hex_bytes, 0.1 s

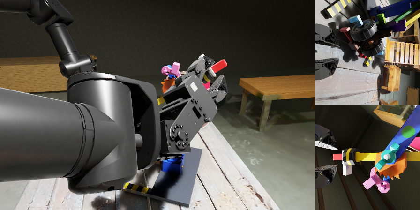R 128 141 493, 50 -18 85, -58 -80 17, 33. L -196 416 683, 37 46 -80, -91 1 -41, 23. Camera 467, 0 41 91, 100 0 0

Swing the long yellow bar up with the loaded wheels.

7FD7FE80D800800800A2E800800800800800800C04
